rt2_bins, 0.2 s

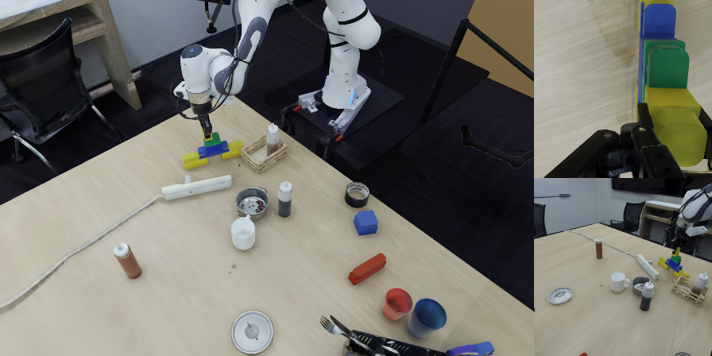R 577 -157 153, -1 0 -100, 33 95 0, 31. Camera 1091 795 1122, -42 -49 -76, -76 65 0

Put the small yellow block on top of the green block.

0 127 128 125 128 128 128 255
